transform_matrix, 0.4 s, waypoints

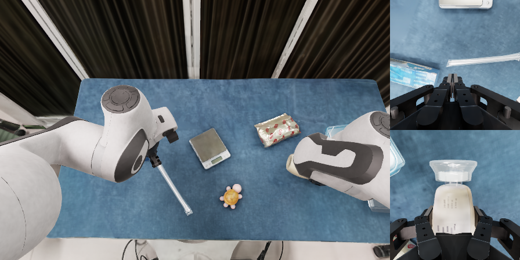R 374 -400 70, -1 3 -100, -94 35 2, 55. L 413 101 131, -1 0 -100, -89 -46 1, 1. Camera 179 -34 851, 40 1 -92, -2 -100 -2
right matrix: -0.350 -0.937 -0.012 0.374 -0.937 0.350 0.027 -0.400 -0.021 0.021 -1.000 0.070; gripper: 0.055
left matrix: 0.463 -0.886 -0.008 0.413 -0.886 -0.463 -0.004 0.101 0.000 0.009 -1.000 0.131; gripper: 0.001

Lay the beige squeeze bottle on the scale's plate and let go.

right matrix: -0.348 -0.937 -0.003 0.372 -0.937 0.349 -0.001 -0.400 0.002 0.003 -1.000 0.097; gripper: 0.015
left matrix: 0.463 -0.886 -0.009 0.413 -0.886 -0.463 -0.004 0.101 0.000 0.010 -1.000 0.130; gripper: 0.000
